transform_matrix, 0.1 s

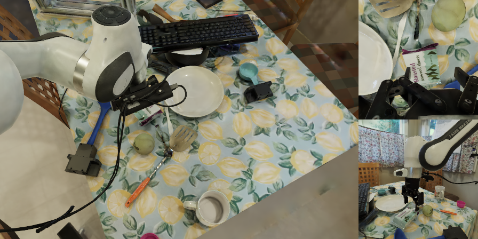R 654 158 88, 1 2 -100, -93 37 -1, 83. Camera 462 -176 717, 34 29 -89, 66 -75 0
matrix: -0.365 -0.931 0.012 0.654 -0.931 0.365 0.015 0.158 -0.019 -0.006 -1.000 0.088; gripper: 0.083

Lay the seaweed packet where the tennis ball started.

matrix: -0.165 -0.986 -0.005 0.678 -0.986 0.165 0.003 0.171 -0.002 0.006 -1.000 0.071
